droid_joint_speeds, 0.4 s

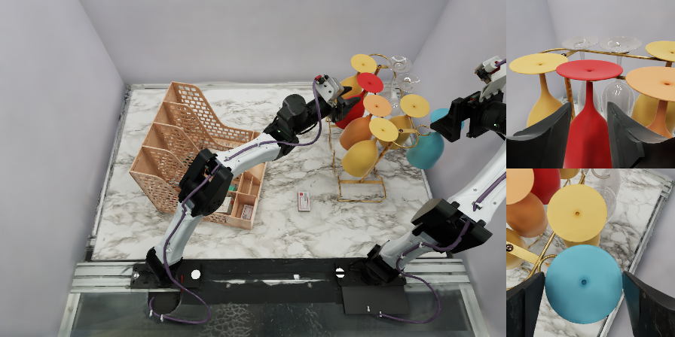R joints -45 92 123 -89 -53 -58, 295 -432 385, 78 35 -51, 45 -89 7, 75. L joints -49 130 108 41 14 -1, 419 -232 329, 43 -85 30, -88 -46 -6, 36. Camera -167 46 973, 48 0 -88, -1 -100 0

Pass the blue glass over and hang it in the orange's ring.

[0.01, -0.04, -0.07, 0.06, 0.00, 0.02, 0.60, 0.00, 0.00, 0.00, 0.00, 0.00, 0.00, 0.59]
